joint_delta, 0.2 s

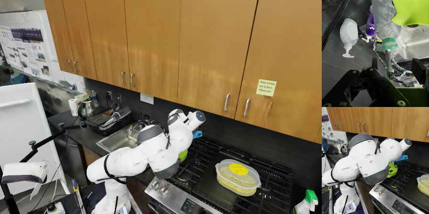R joints 98 -54 -90 -128 -15 140 -67, 562 143 409, 12 70 -70, -98 18 1, 57. Camera -210 -722 1145, 52 74 -42, 82 -58 0

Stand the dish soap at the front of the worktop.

R534518472497488525510499
